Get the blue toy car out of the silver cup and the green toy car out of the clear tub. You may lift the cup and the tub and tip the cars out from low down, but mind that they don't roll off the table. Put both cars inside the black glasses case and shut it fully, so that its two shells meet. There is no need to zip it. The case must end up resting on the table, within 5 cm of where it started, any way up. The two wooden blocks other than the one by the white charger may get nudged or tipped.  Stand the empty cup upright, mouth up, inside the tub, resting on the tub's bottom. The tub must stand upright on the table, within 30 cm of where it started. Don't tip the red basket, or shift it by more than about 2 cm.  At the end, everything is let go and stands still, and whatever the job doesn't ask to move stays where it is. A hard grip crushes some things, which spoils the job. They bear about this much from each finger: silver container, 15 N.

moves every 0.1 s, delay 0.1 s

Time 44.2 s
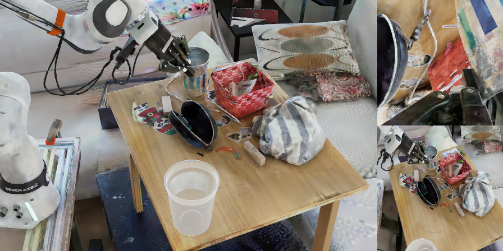C542 R500692518564576491542475587008e364602470

R502494499
R503495499
R503495499
R503495499
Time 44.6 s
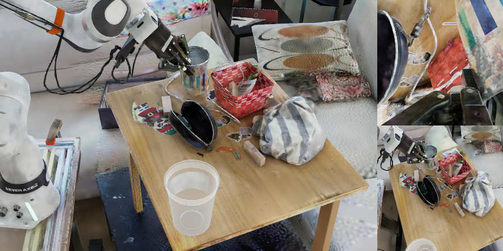C542 R500691518564577491542476587008e363602470

R502497500
hold
hold
hold
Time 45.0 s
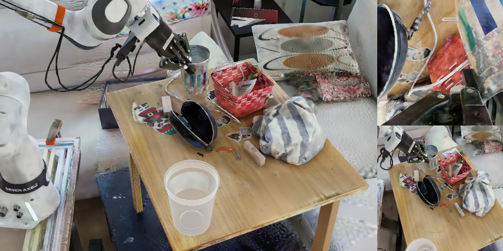C542 R500689517563577491542476588008e363602470

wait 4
R499496500498500501500
R498490498495500503500
R495476495489500506500
R492462492484499509500
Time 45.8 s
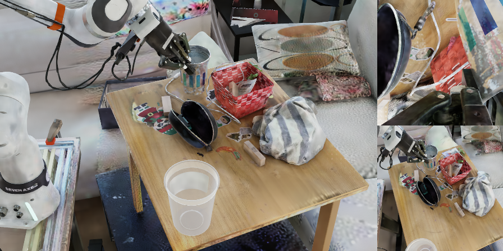C542 R500689517561578488542481588008e363602469

R489448490481499510500
R487440488479499510500
R483442483477499510500
R479448479476500510500
